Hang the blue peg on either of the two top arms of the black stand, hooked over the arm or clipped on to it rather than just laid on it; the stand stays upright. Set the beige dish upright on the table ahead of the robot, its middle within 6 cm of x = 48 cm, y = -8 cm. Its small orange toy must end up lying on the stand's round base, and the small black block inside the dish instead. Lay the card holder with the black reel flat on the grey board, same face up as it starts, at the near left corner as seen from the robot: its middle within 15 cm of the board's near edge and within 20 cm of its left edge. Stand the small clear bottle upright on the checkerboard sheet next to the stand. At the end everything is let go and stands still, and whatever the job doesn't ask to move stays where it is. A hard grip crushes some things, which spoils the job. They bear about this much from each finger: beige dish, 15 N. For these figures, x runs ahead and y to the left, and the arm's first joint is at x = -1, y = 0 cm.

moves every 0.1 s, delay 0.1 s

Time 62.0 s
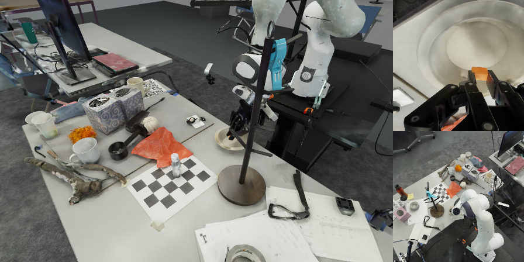C539 R536648430460591492522501403020e587492476

R522455429499493501490
R525470421498493501490
R523495421499494501490
R519515423500496501490
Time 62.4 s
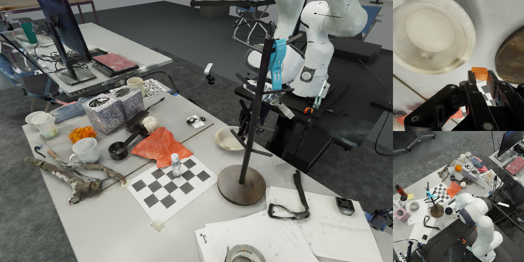C539 R543635411461591489528500404020e598486472

R512529431500497501490
R506539438
R500542453
R495542463
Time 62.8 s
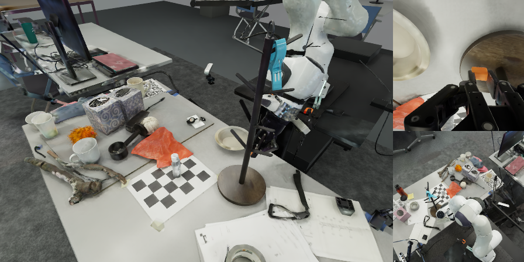C539 R550640394461591489531502405020e598491464

R493539472497501501490
R492535477497501502490
R491524480497500502490
R491515482497500502490
